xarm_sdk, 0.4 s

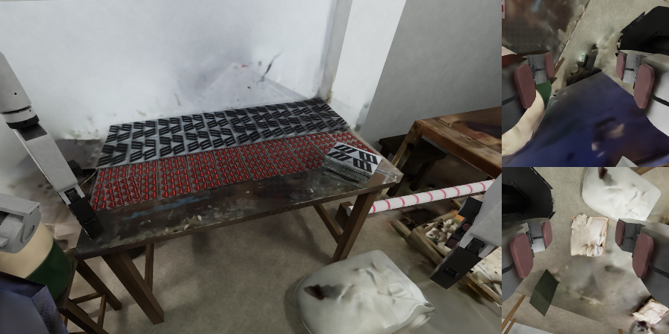R 350 -438 184, -2 0 -100, 69 -73 -1, 101. L 444 442 186, -6 -2 -100, -66 -75 5, 102. Base. Camera 61 0 698, 77 2 -64, 2 -100 0
right.set_servo_cartesian([350.2, -437.9, 183.8, -179.4, 0.7, 43.3])
right.set_gripper_position(850)
left.set_servo_cartesian([443.8, 442.1, 186.1, 177.0, 1.8, -41.3])
left.set_gripper_position(850)
base.move(0.0, 0.0, 0.0)

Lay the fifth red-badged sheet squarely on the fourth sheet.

base.move(12.1, -8.3, 2.3)
